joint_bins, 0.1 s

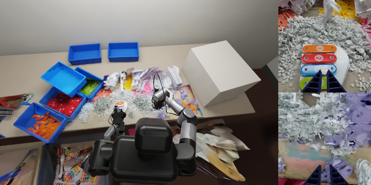R joints -71 -32 58 -61 -67 85 -67, 441 -147 69, 1 -2 -100, 33 -94 2, 15. L joints 7 25 -26 -119 -28 46 30, 413 208 90, 88 4 -47, 11 -99 11, 10. Camera -49 38 1284, 48 0 -88, 4 -100 2

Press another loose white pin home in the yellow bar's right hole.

128 130 129 135 129 127 127 40 128 124 125 135 116 122 128 0
